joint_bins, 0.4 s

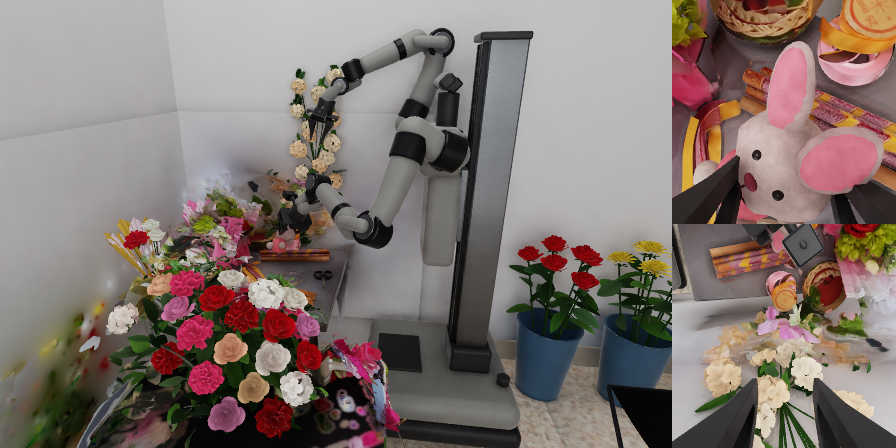R joints -24 162 38 -142 90 14 -49, 394 -148 427, 29 0 -96, 96 0 29, 34. L joints -21 18 -43 -116 9 73 -9, 481 -41 123, 47 -36 -80, -78 -59 -19, 51. Camera 131 1233 631, 13 -93 -34, -99 -14 0

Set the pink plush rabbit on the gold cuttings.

128 128 128 128 128 128 128 98 121 137 127 124 132 138 122 102
